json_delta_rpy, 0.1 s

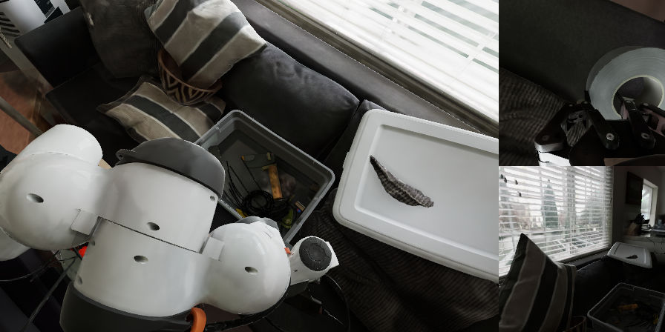R 270 -448 202, 0 -2 -100, -26 97 -2, 41. Camera 110 -396 1119, 34 30 -89, 66 -75 0

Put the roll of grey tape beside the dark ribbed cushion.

{"arm": {"position": {"x": -2.8, "y": -13.8, "z": -2.1}, "grip": 0.01}}
